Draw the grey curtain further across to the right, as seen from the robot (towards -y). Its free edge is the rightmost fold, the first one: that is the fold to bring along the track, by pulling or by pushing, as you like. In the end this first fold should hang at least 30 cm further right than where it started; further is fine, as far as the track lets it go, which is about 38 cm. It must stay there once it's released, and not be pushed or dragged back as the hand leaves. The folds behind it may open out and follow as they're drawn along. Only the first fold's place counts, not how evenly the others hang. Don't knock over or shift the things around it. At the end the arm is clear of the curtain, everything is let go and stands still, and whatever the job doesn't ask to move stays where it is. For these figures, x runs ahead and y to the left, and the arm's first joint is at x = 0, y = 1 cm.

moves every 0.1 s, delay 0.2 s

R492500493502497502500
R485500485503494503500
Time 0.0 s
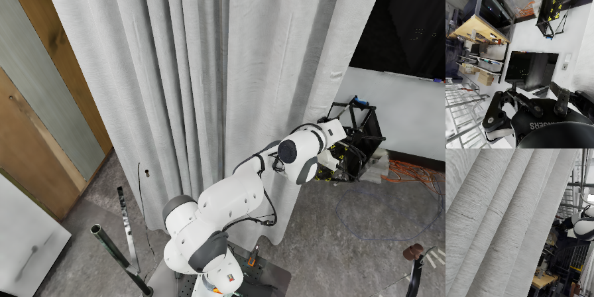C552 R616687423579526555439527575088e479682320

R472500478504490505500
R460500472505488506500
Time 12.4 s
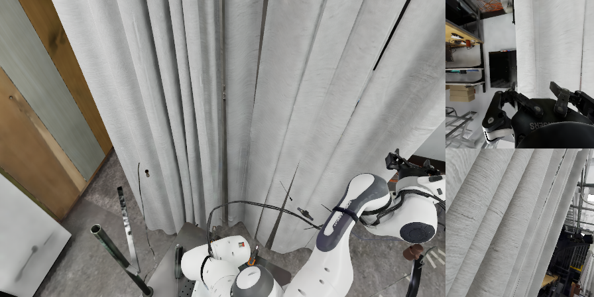C552 R656687388546526585412499548088e527704280

R501498501
R501498502
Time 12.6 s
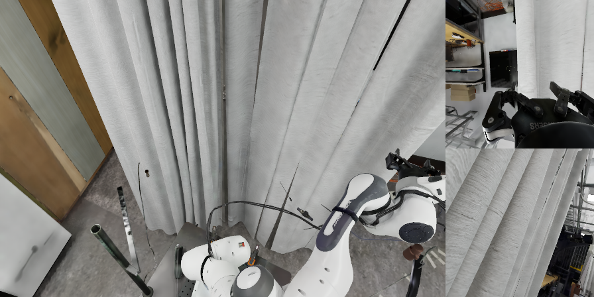C552 R656687387546526585412500548088e527704280

R500499502
R500499502
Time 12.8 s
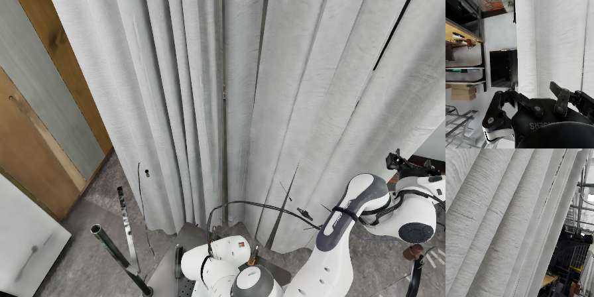C552 R656687387547526585412500548088e527704280

hold
hold
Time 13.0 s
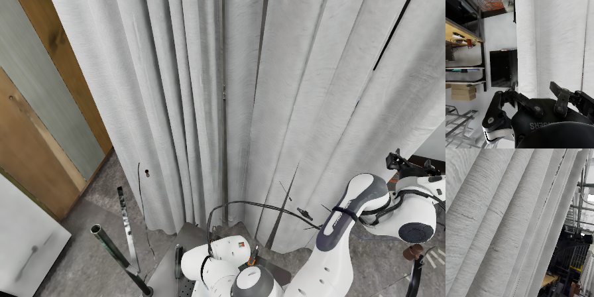C552 R656687387547526585412500548088e527704280

hold
hold
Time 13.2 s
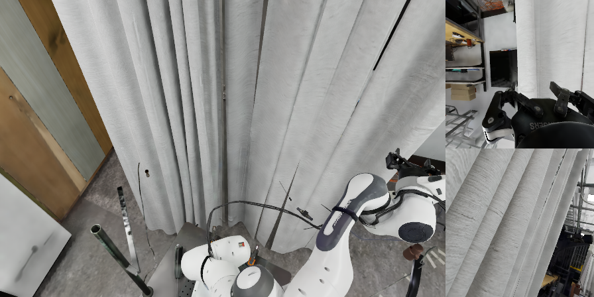C552 R656687388547525585412500548088e527704280

hold
hold
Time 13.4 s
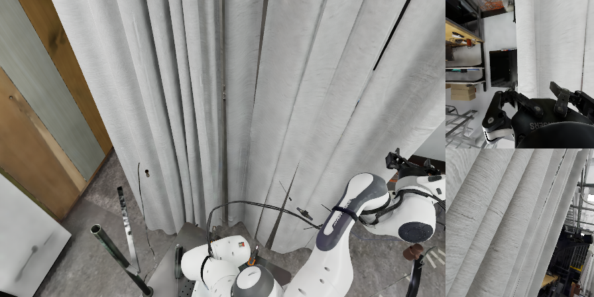C552 R656687388547525585412500548088e527704280

hold
hold
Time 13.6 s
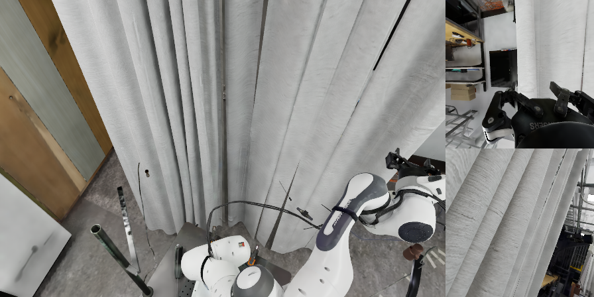C552 R656687388547525585412500548088e527704280

hold
hold
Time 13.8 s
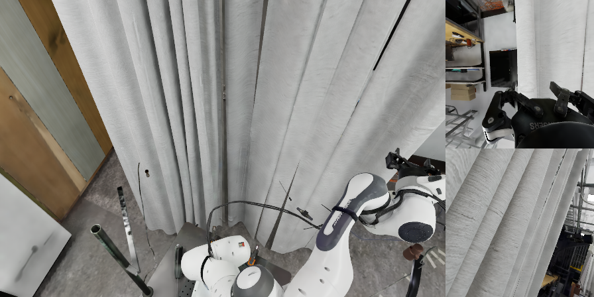C552 R656687388547525585412500548088e527704280

hold
hold
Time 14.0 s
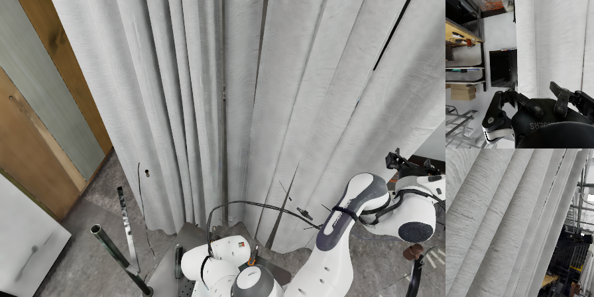C552 R656687388547525585412500548088e527704280

done
